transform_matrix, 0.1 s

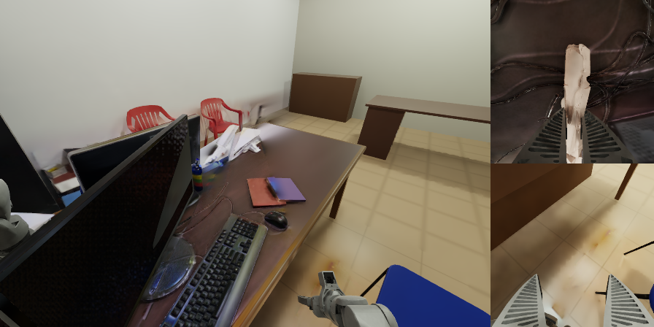R 448 -245 -173, 52 -3 -85, -1 -100 3, 119. L 409 608 51, 23 17 -96, -59 81 0, 26. Base. Camera 46 27 670, 86 0 -50, 0 -100 0
right matrix: 0.853 -0.005 0.521 0.448 0.010 -1.000 -0.027 -0.245 0.521 0.028 -0.853 -0.173; gripper: 0.119
left matrix: -0.775 -0.588 0.231 0.409 -0.564 0.809 0.168 0.608 -0.286 0.000 -0.958 0.051; gripper: 0.026
base: 0.000 0.000 0.000

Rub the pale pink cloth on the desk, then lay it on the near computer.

right matrix: 0.854 -0.005 0.521 0.448 0.010 -1.000 -0.027 -0.245 0.521 0.028 -0.853 -0.173
left matrix: -0.778 -0.584 0.233 0.408 -0.559 0.812 0.168 0.610 -0.287 0.000 -0.958 0.054; gripper: 0.015
